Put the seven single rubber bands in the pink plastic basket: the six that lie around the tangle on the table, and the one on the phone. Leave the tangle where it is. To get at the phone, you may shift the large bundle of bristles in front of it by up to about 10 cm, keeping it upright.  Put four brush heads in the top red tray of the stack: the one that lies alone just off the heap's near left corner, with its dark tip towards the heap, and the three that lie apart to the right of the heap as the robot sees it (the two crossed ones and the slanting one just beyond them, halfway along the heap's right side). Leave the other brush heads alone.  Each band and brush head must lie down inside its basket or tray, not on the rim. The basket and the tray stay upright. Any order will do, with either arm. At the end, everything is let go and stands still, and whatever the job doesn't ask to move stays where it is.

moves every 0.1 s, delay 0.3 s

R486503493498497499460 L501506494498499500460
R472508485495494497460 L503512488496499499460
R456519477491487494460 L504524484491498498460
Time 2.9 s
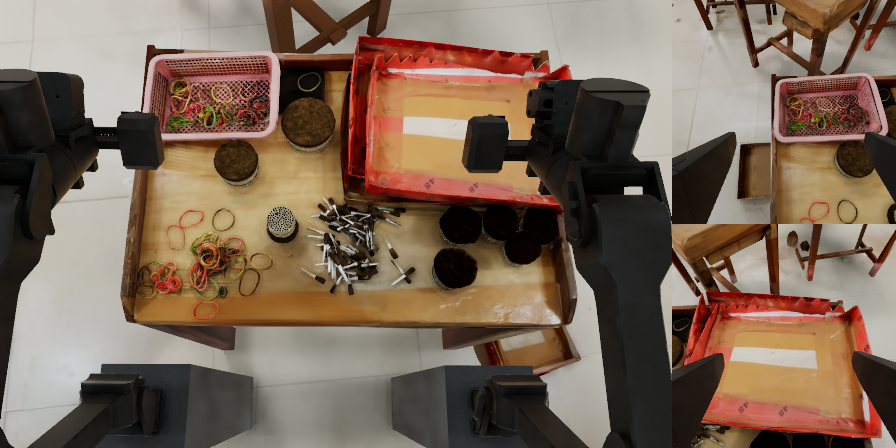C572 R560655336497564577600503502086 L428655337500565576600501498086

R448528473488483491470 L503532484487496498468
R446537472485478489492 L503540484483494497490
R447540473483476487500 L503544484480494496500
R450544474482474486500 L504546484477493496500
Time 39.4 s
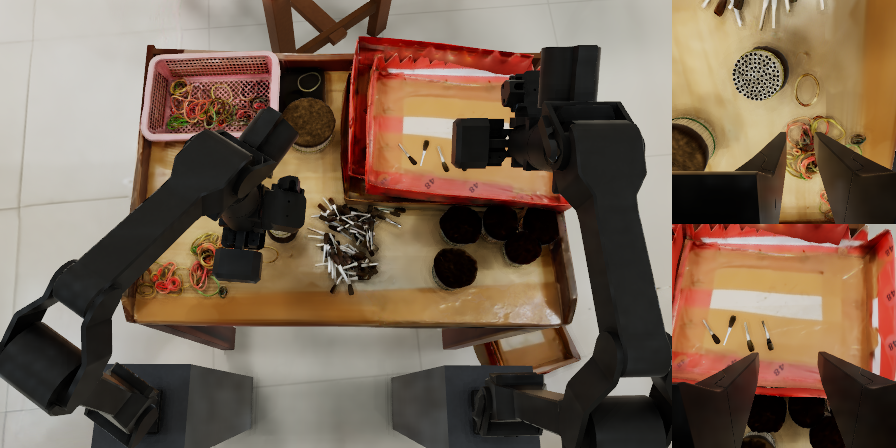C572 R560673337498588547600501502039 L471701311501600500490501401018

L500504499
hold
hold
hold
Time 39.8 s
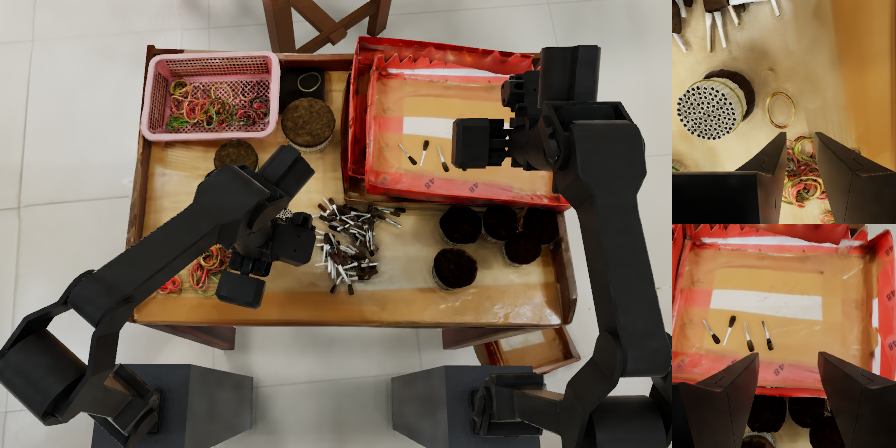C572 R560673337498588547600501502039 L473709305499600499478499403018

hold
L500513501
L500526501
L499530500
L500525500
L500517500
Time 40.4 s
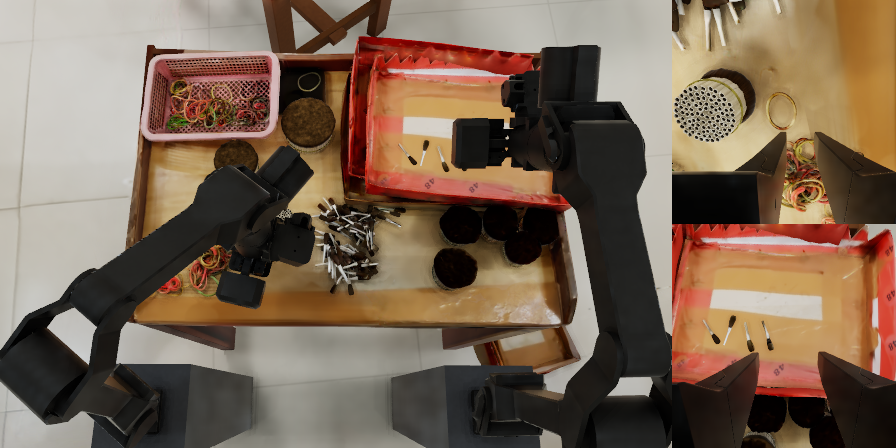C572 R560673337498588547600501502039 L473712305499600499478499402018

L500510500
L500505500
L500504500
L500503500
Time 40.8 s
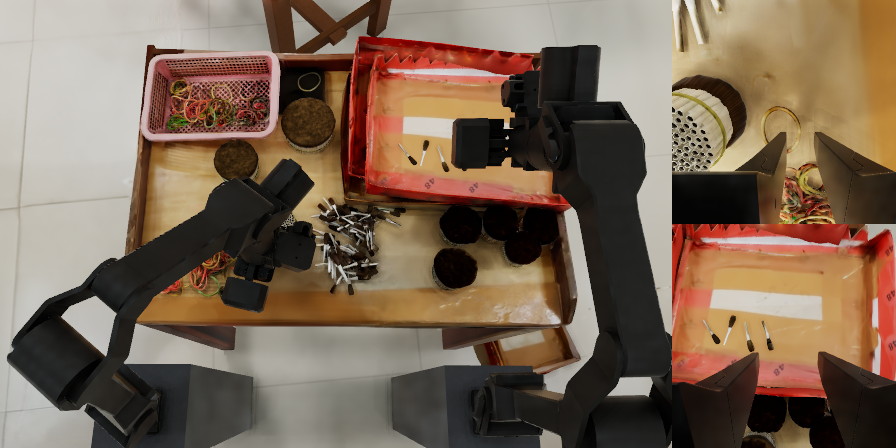C572 R560673337498588547600501502039 L472720305499600499478499402018

L500504499
L499504499
L500504499
L500503500500501500487
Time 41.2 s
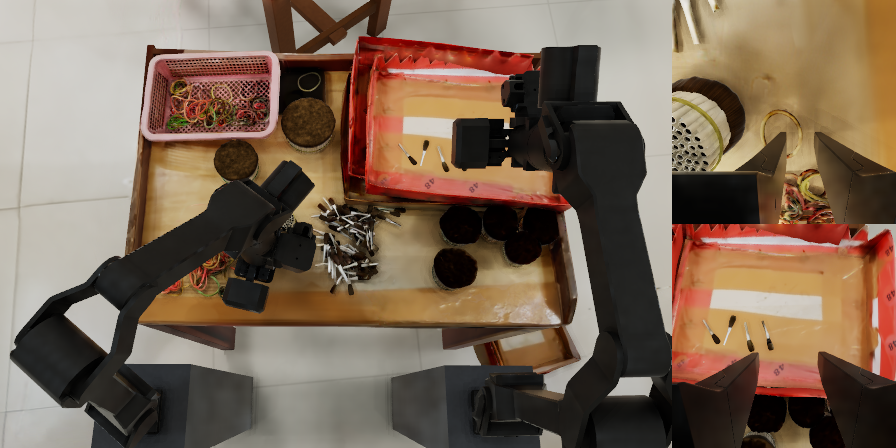C572 R560673337498588547600501502039 L473722305499600499478499402018

L500502500500501500487
hold
hold
L500498500
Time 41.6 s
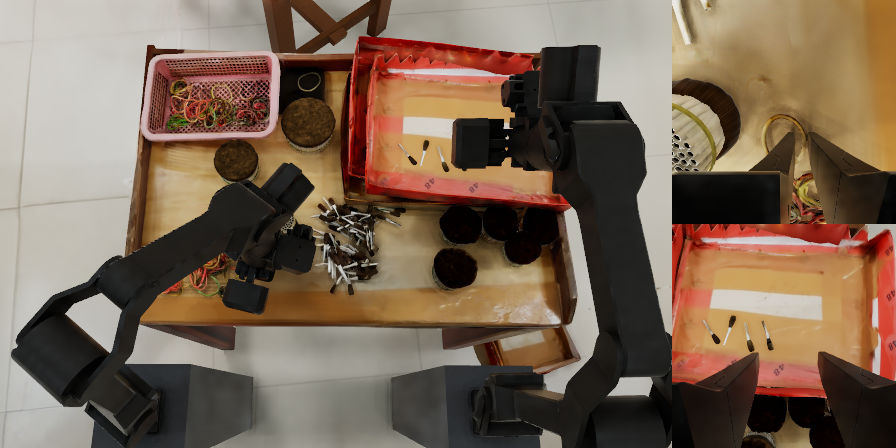C572 R560673337498588547600501502039 L472723305499600499477499403005

L499494501
L500483502
L500474501
L500468500
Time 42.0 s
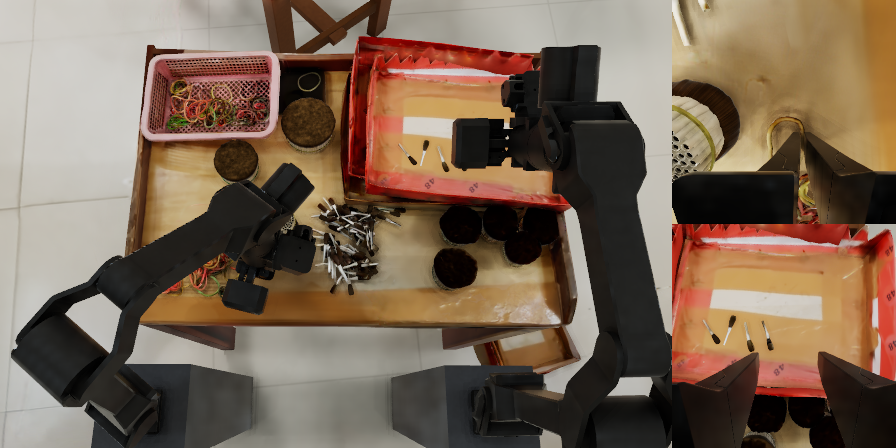C572 R560673337498588547600501502039 L472722305499600499477499403002

L500466499
L500478499
L500493500
hold
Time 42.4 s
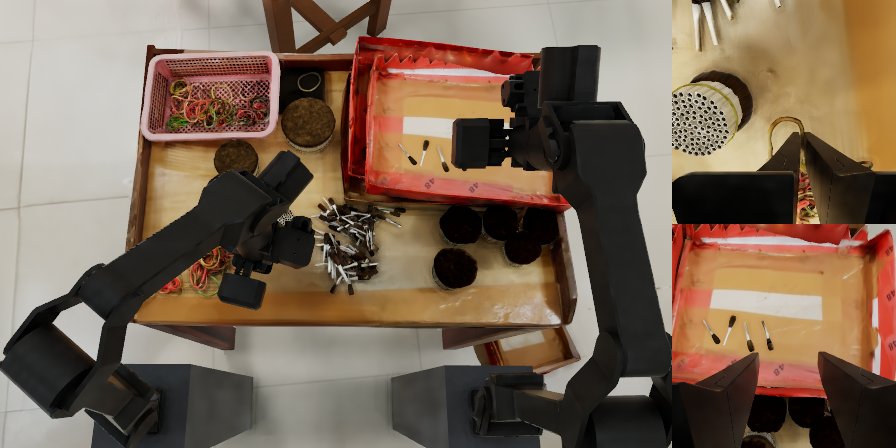C572 R560673337498588547600501502039 L472712305499600499477499403002

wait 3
L497488509501496499500
L495476519501493499500
L489468539503486497500
L485466552504481496500
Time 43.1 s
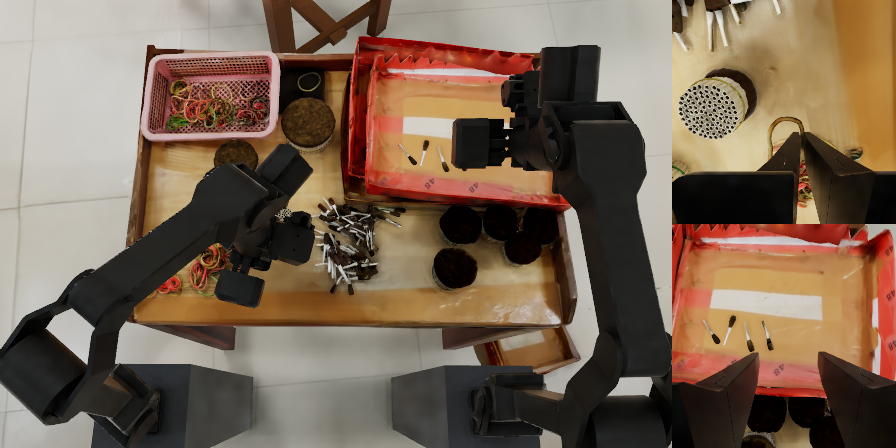C572 R560673337498588547600501502039 L472708306499600500477500403002

L482471563506476496500
L483478564506474495500
L482489566506472495500
L481494568507471495500
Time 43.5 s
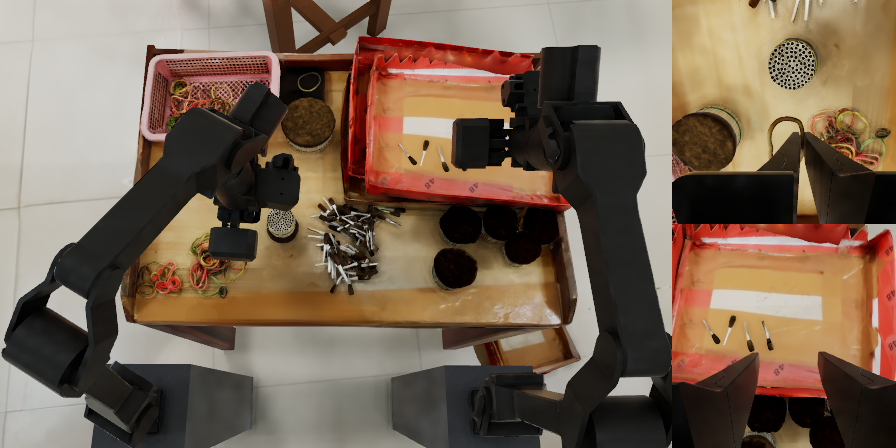C572 R560673337498588547600501502039 L468696323502600504498505400002

L482508566506473495500
L483518564506474495500
L487534551505477495500
L489543540505480496500
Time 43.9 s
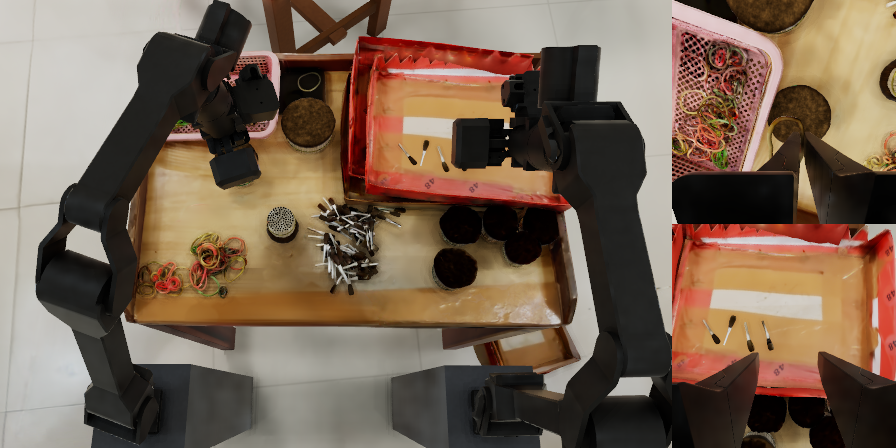C572 R560673337498588547600501502039 L461693350505599514537511408002

L494541523503487498500
L498533512502492499500
L500516504501497499500
L500506501
